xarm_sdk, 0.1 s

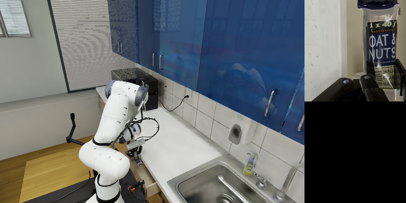R 276 335 -12, 12 -22 -97, -99 -3 -12, 23. Camera -70 -620 941, 41 81 -42, 89 -45 0
arm.set_servo_cartesian([275.6, 335.2, -12.1, -173.0, -12.5, -89.9])
arm.set_gripper_position(221)

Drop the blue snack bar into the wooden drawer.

arm.set_servo_cartesian([275.2, 335.3, -12.2, -172.0, -12.3, -90.5])
arm.set_gripper_position(471)
